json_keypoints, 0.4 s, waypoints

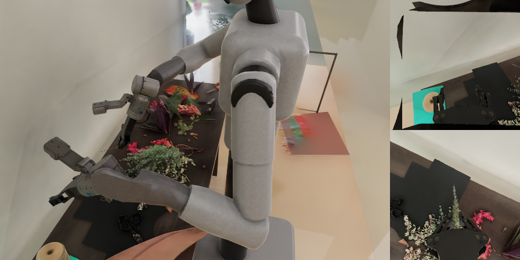R 449 28 142, 39 22 -89, 48 -87 0, 14. L 461 322 231, 77 -22 -60, -27 -96 1, 72. Camera -2 744 848, 18 -76 -62, -97 -23 0
{"right": {"points": [401.3, 1.9, 249.3, 440.3, 43.2, 142.2, 456.8, 13.3, 142.2]}, "left": {"points": [369.3, 348.4, 303.0, 449.0, 277.7, 231.0, 473.6, 366.8, 230.0]}}

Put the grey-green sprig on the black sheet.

{"right": {"points": [411.0, 69.1, 174.5, 448.8, 110.5, 67.5, 464.7, 86.5, 67.7]}}
